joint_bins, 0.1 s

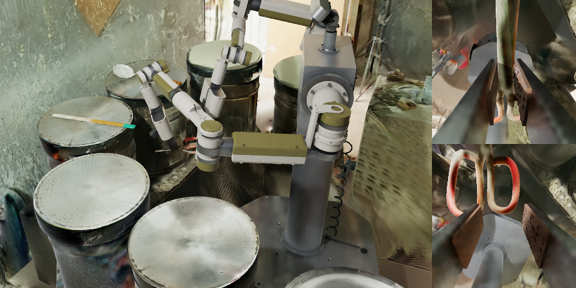R joints 13 98 -86 -91 -84 -108, 418 77 975, 24 11 -96, 38 -92 -1, 40. L joints -5 79 -61 -110 99 -73, 520 146 930, -28 -10 -95, 36 -93 -1, 15. Camera 163 1613 1967, 11 -82 -56, -99 -13 0

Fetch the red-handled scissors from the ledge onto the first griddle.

134 124 115 132 129 137 121 127 116 118 126 132 133 0
